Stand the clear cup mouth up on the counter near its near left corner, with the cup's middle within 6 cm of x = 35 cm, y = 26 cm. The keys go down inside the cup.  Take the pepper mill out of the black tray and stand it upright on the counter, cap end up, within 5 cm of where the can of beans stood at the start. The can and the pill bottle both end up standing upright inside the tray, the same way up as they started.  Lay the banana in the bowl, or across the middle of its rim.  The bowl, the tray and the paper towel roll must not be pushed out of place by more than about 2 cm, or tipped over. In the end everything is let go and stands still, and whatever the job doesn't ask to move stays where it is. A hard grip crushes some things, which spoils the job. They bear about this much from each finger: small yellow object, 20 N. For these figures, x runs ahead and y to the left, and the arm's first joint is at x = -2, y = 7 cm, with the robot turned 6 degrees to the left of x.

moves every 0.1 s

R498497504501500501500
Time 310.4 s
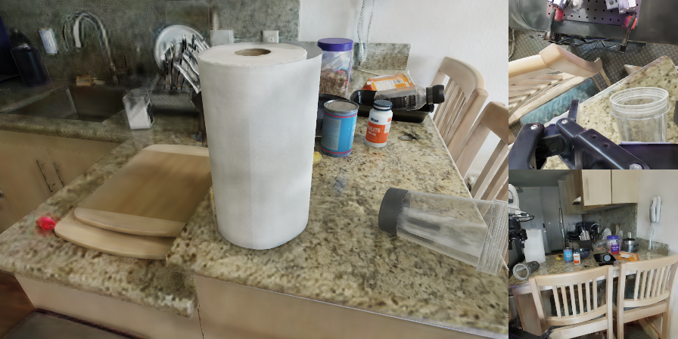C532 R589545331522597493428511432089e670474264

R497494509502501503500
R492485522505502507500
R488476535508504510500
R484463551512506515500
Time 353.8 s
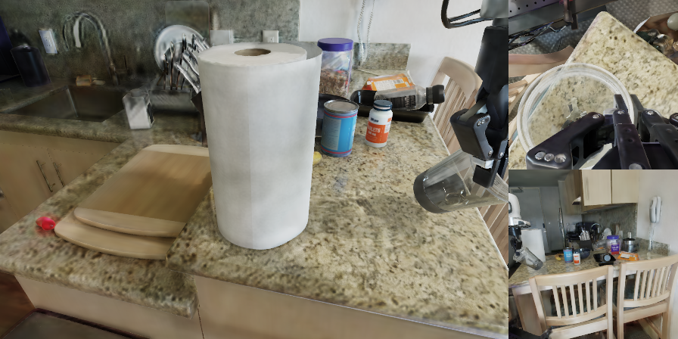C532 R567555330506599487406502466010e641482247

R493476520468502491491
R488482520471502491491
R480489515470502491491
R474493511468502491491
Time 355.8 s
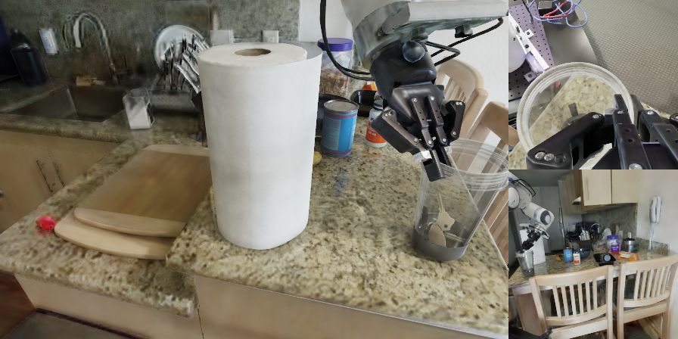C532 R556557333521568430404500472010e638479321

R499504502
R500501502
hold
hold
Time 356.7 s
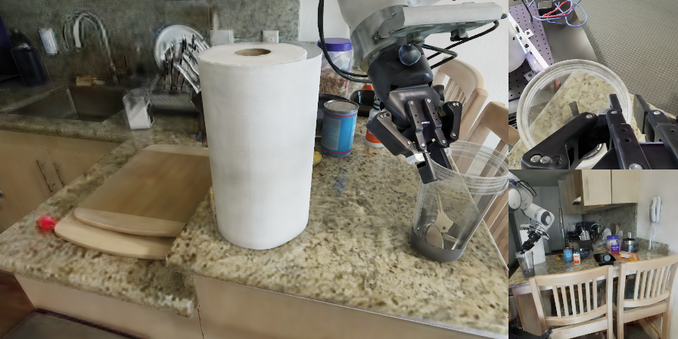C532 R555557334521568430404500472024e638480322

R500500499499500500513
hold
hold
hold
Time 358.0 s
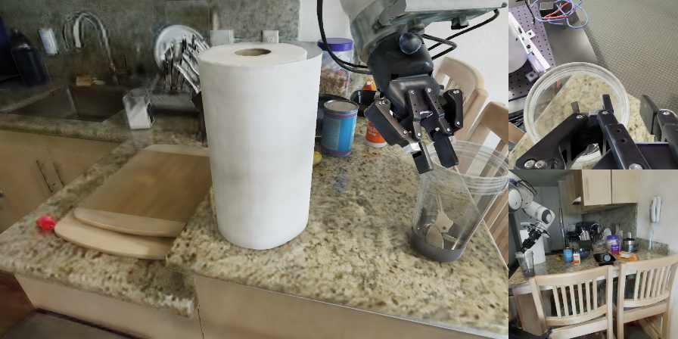C532 R555553336521569430404500471033e638480323

R492481550511493503500
R491494567516490505500
R489507581519486507540
R488513589521484509540
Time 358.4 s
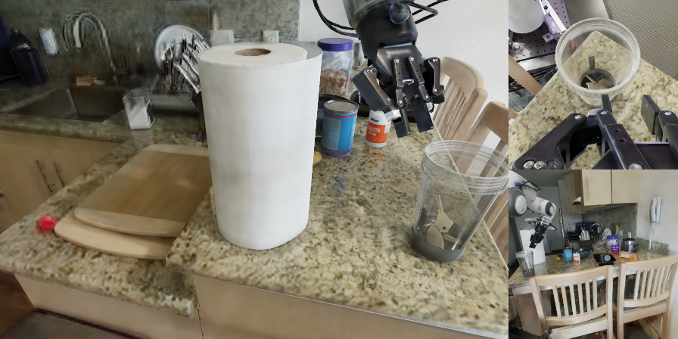C532 R554550355524581446408501461040e635483327

R485516594521483512540
R482517596522482514540
R482516597522482516535
R482515597523482516526
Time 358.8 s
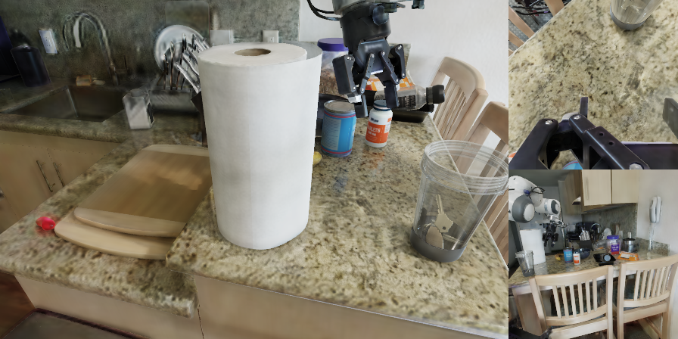C532 R551555383520594470416500446078e633488333

R483513592521482516516
R484512587520482516506
R486510573517484515500
R489509563514486513500
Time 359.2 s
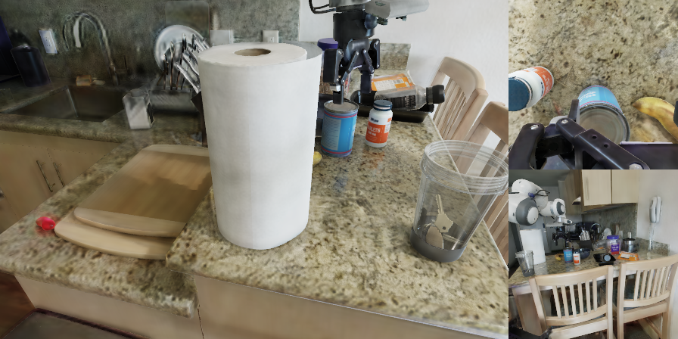C532 R547559408508599491425500433089e633491337

R492506546510490510500
R494504533508492507500
R494502520505495504500
R495500512504496503500
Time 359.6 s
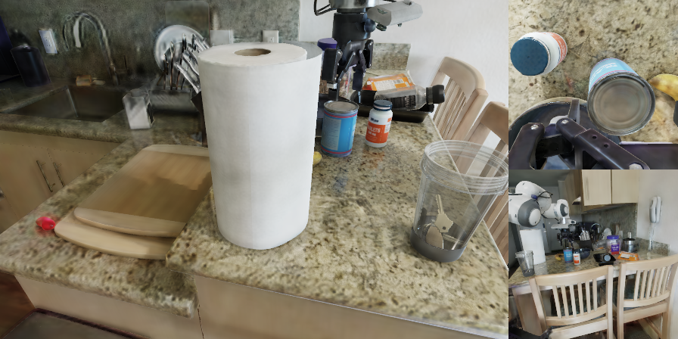C532 R546561417502600497429499429089e634492339

R495499508503497502500
R496499507503497502500
R497499506503497502500
R497500506503498502500
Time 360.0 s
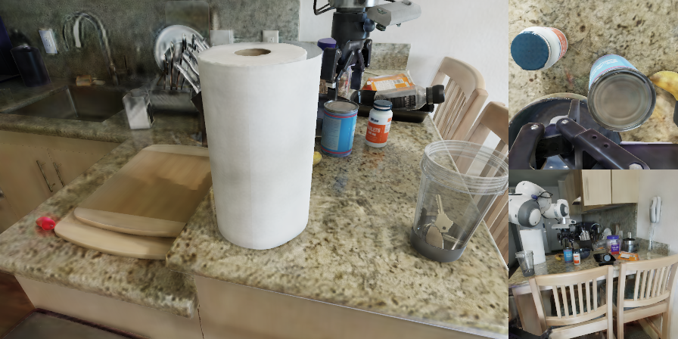C532 R545560418501600498430499428089e634492339

R498500504
R500501502
hold
R501502499
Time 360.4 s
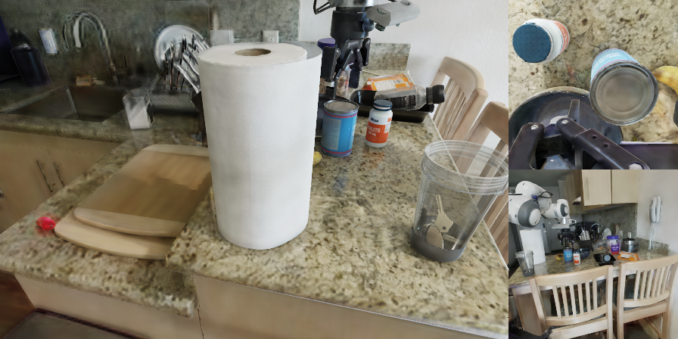C532 R544560419500600500431500428089e635492339

R501502498
R501501498
R501499498
R501499499
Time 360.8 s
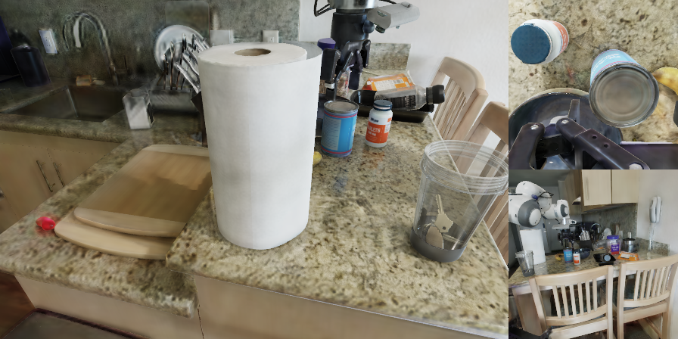C532 R545561419500600500431500428089e635492339

hold
hold
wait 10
R500507499
R499514498
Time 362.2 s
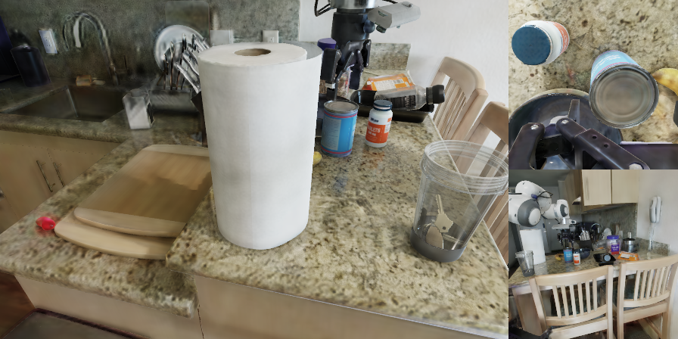C532 R545561418500600500431500427089e635492339

R499526498
R499535499
R500534500
R500529501
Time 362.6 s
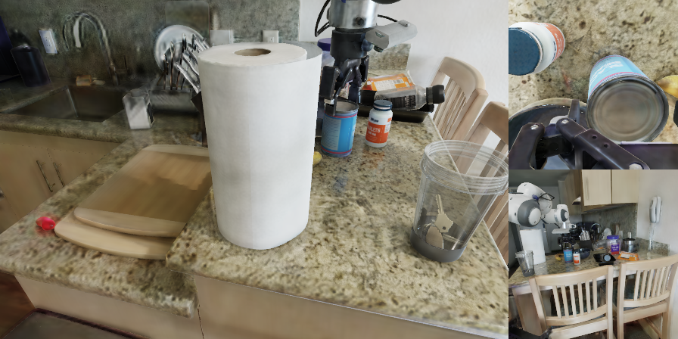C532 R545570417500600500431500427089e636492339

R499518501
R497510502
R496504502
R496502503
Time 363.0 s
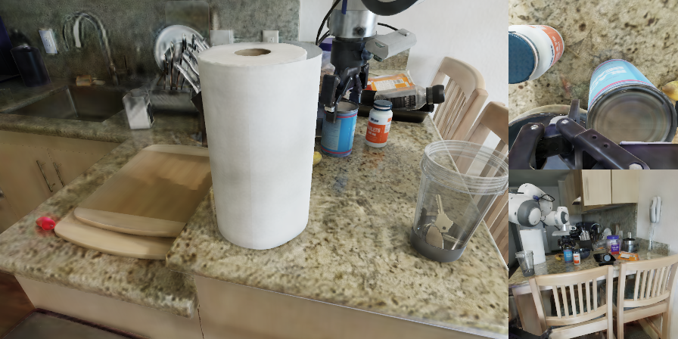C532 R545573417500600500431500427089e636492339

R496502502
R496502502
R497502502
R497502502
R497502502
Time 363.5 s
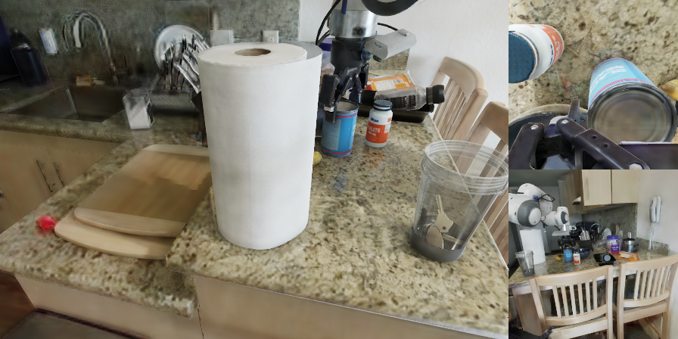C532 R545573417500600500431500428089e636492339

R497502502
R497501501
R497500501
R498499501
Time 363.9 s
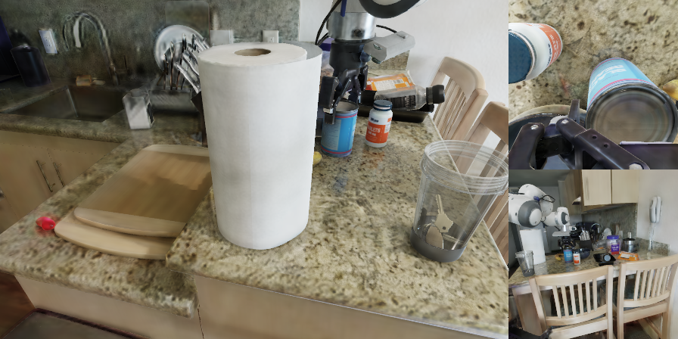C532 R545574417500600500431500428089e636492340

R498498501
hold
hold
hold
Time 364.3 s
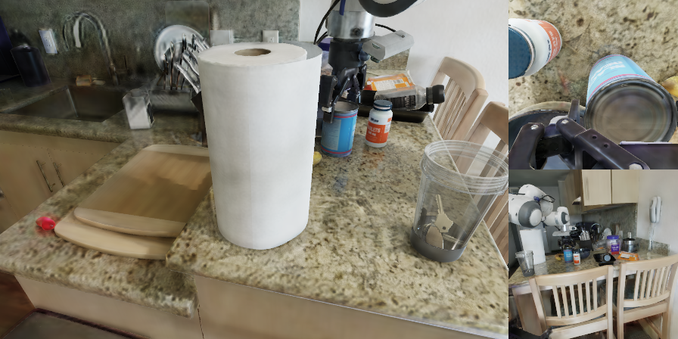C532 R544573418499600500431500428089e636493340

hold
hold
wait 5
R501500500500500499460
R501500500500500499460
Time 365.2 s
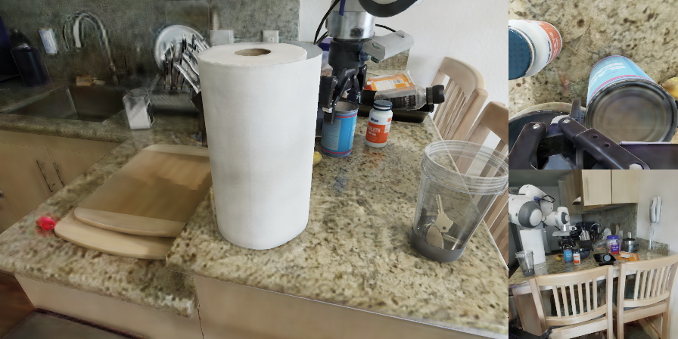C532 R544573418500600500431500428082e636493340

R501500500500500500460
R500500500499500500460
R500500499499500500460
R500500499499500500460
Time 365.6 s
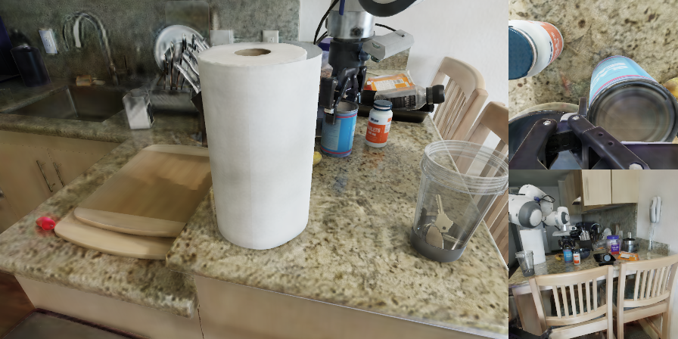C532 R545573418500600500431500428075e635493340

R500500499500500500460
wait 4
R500493499
R500486499
R502472496
R504459493
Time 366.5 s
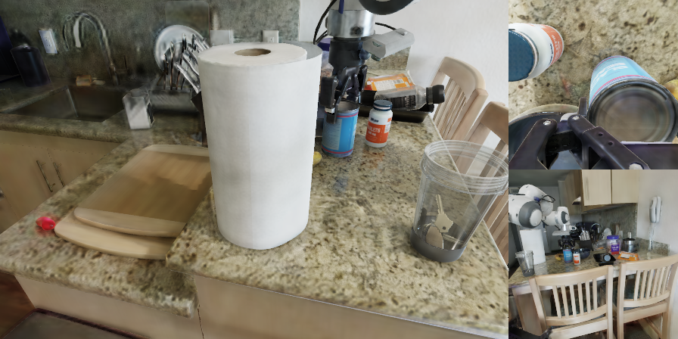C532 R545572417501600499431500428075e636492339

R514460480
R524466467
R546475452
R565484442
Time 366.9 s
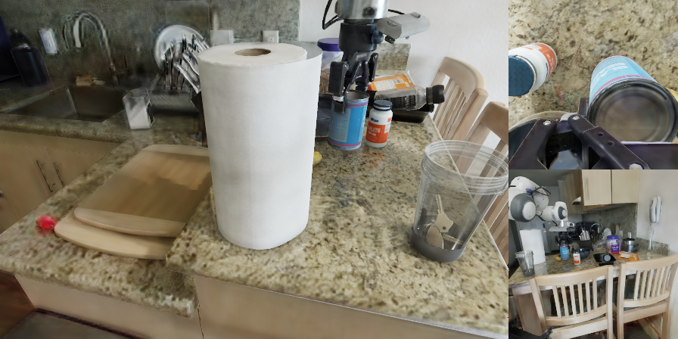C532 R549564409498600496431496428075e639486332

R584490448504499499490
R599495456506500497490
R602499472507501496490
R598500485508501496490
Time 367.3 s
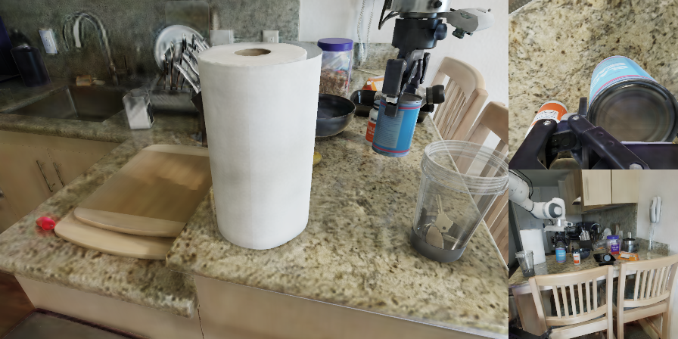C532 R571562397498600493432493427075e643474308

R579507494508501497490
R560513499508501498490
R537523501507501499490
R522530501506500499490
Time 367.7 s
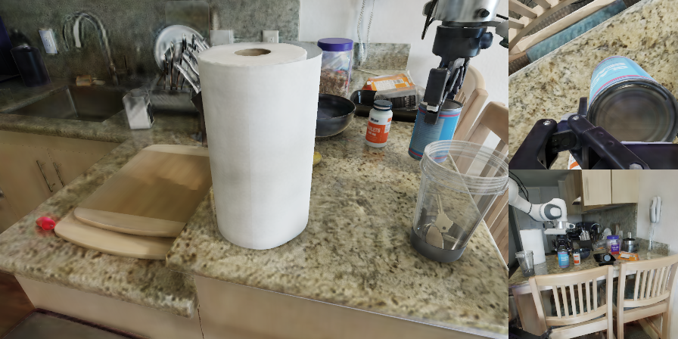C532 R587567396500600496431497428075e642471295

R512527501505500500490
R509521502504500500490
R506512503504500500490
R504505505504499500490
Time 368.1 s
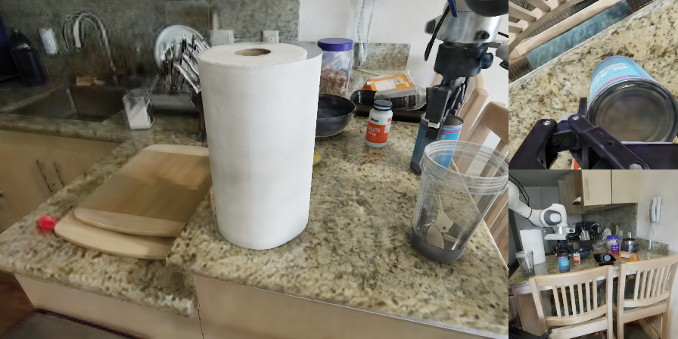C532 R589573395500600497431498428075e642471295

R503501506504499500490
R504500506503499500490
R504500506503499500490
R505500506503500500490
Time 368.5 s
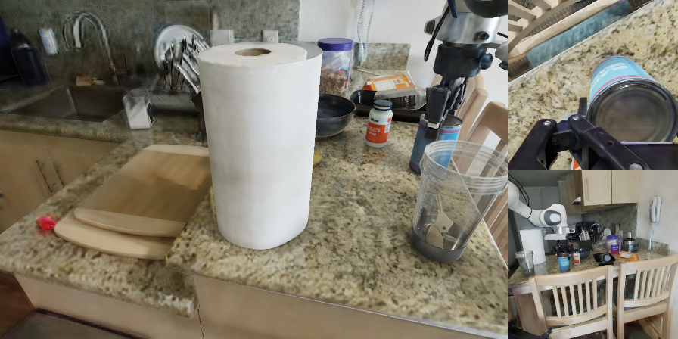C532 R589573396500600498431498428075e642471295

R505500505503500500490
R504500503
R504500501
R503500499
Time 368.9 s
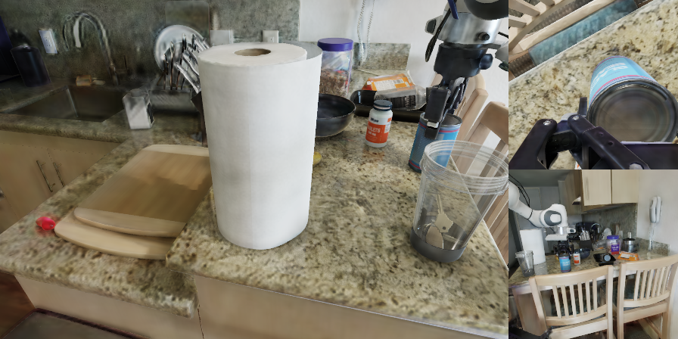C532 R589573397500600500431500428075e641471295

R502500498
R502500498
R501499498
hold
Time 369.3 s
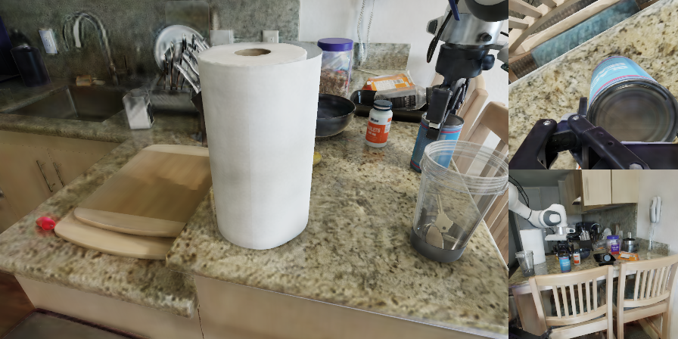C532 R590573397501600500431501428075e641471294

hold
hold
hold
hold
R499499500500500501514
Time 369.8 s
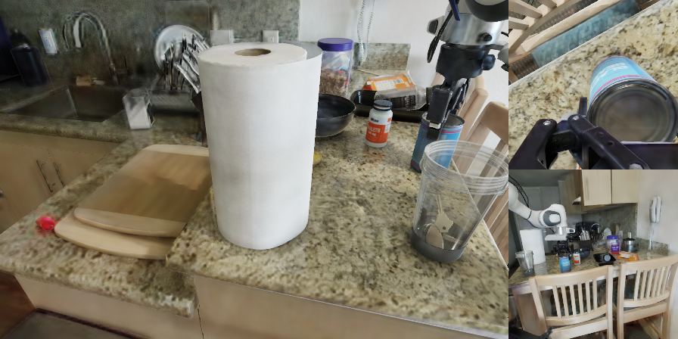C532 R590573397501600500431501428075e641471294

R499499500500500501514
R499499501500500500514
R500500500500500500508
R500502500
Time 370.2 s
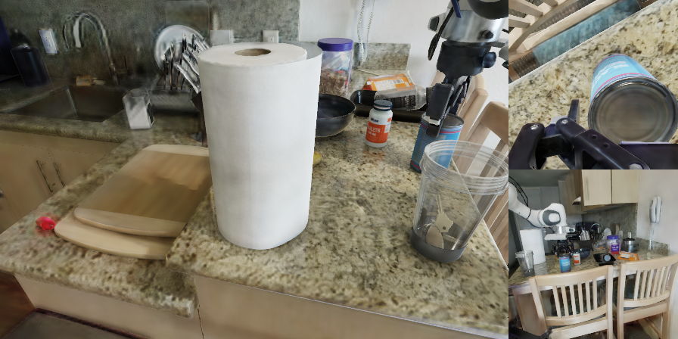C532 R590572397500600501431501428089e641471293

R499504499
R499504499
R499504499
R499504499
R499504499
R499504499
R500494499
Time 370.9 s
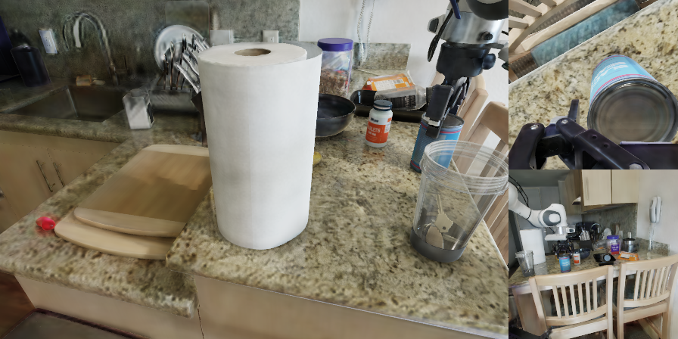C532 R590573397500600500431500428089e641471293

R500485500
R495469500500499500500
R491455499500498500500
R472459500501493501500
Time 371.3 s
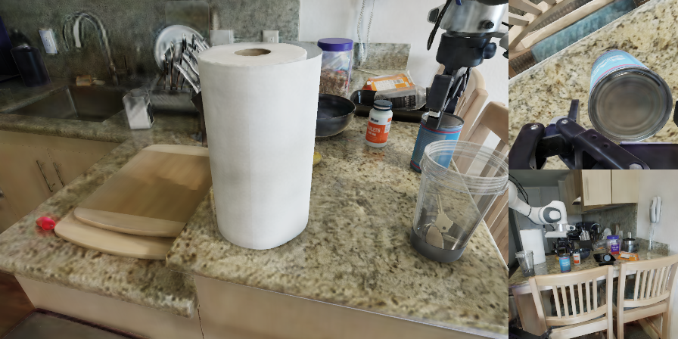C532 R588567398499600500432500427089e641471294

R455469500502489501500
R432483500502484502500
R417493503502480503500
R407498507501478504469
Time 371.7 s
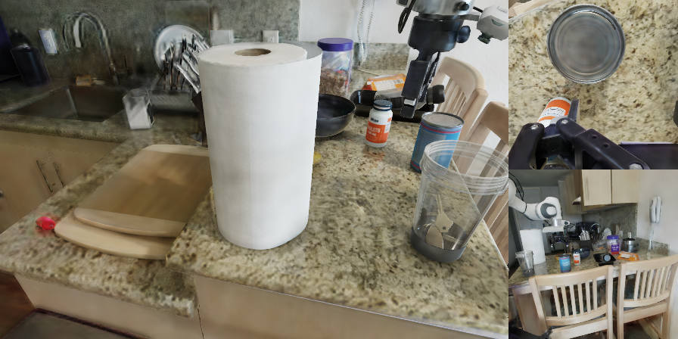C532 R570561396498600504446502416088e641472298

R401500513501479506469
R399509517501479507472
R398518519500479508482
R402531518499479509493
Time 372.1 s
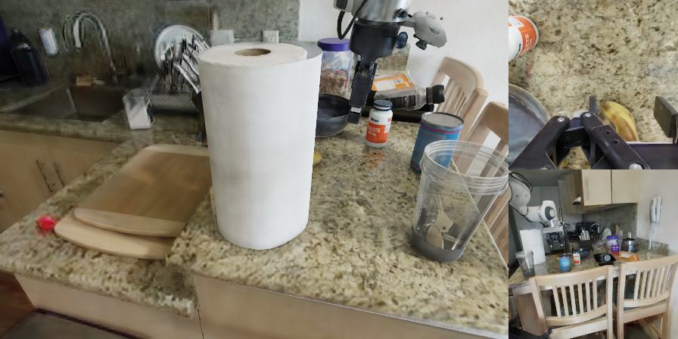C532 R543564397492600506468503405059e640478319

R406540517498480508500
R420541517499483507500
R431538516499485506500
R449527515500488505500
